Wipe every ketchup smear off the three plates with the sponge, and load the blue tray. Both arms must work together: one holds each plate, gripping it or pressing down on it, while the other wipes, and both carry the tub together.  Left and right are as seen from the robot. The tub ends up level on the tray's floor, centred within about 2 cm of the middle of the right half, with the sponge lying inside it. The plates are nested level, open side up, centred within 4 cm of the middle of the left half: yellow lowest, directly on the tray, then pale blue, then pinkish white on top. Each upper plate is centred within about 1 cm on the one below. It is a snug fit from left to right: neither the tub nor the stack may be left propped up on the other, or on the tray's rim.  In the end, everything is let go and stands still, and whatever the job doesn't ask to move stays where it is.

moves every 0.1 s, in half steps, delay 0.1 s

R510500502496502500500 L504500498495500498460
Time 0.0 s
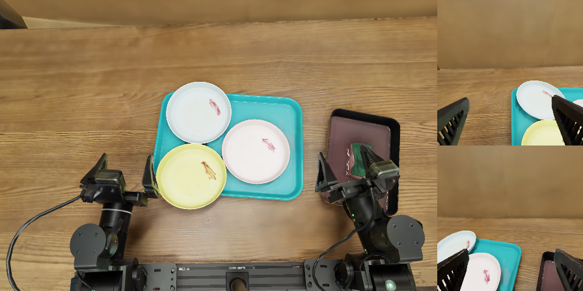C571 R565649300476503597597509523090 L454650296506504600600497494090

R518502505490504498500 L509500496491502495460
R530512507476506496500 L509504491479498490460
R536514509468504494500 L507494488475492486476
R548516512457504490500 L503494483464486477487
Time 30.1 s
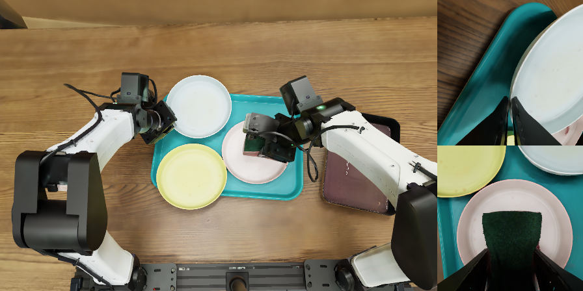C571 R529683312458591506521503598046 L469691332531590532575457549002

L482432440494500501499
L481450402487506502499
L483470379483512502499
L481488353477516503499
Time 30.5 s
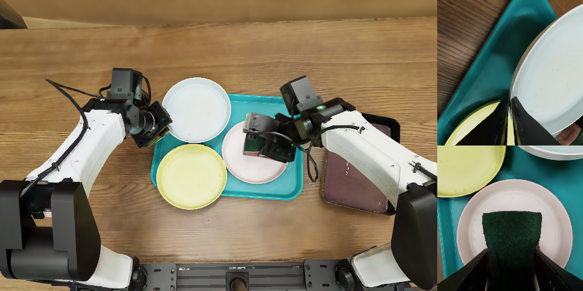C571 R529683312458591506521503598046 L468681322531592525576461552002

L481492344474518502499
L484490359480518501499
L486492376485518501499
L490512402489516501499
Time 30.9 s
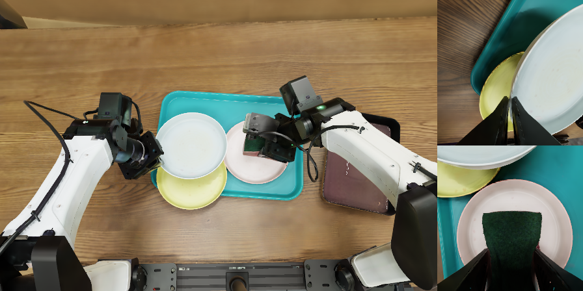C571 R529683312458591506521503598046 L465678299530595508580470552002

L492532424491512500499
L495548445489510501499
L498556459489508501499
L498542474496506500499
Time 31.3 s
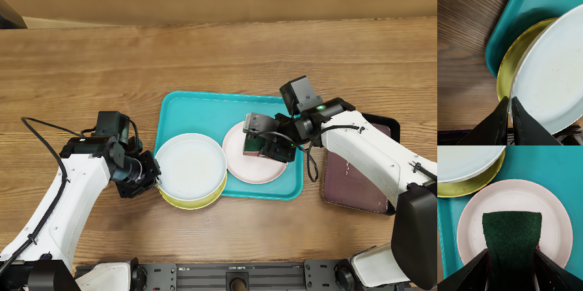C571 R529683312458591506521503598046 L464682289531595502583472549002

L497534477497504499499
L498522479
L497518479
L497514479
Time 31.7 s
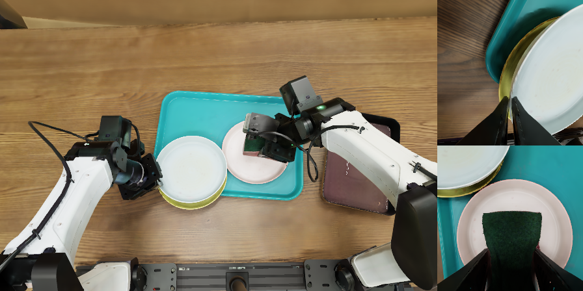C571 R529683312458591506521503598046 L464685289531595503583472548002

L498514479
L498514479
L498514479
L497508486
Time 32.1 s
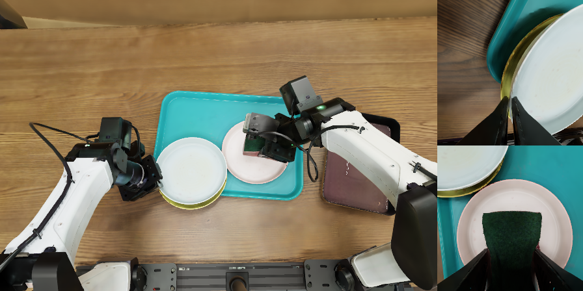C571 R529683312458591506521503598045 L464686288531595502583472548002

L499502494
hold
hold
hold
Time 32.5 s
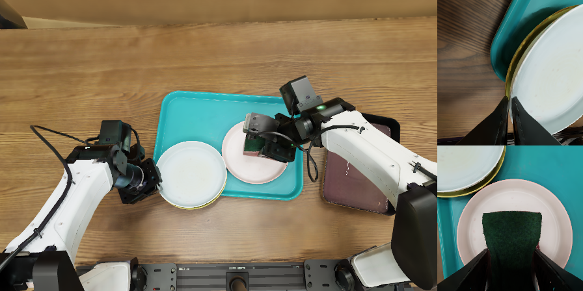C571 R529683312458591506521503598045 L464687286531595501584473547002

hold
hold
hold
hold
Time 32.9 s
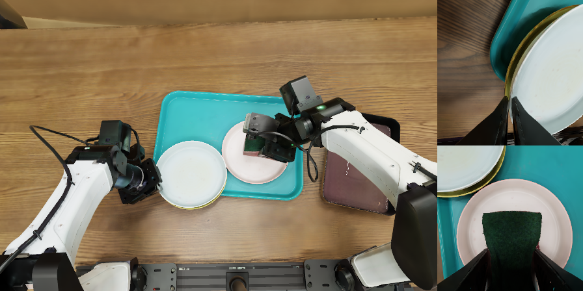C571 R529683312458591506521503598045 L464687286531595501584472547002

hold
L500500500500500500525
L500500500500500500525
L500500500501500502516
hold
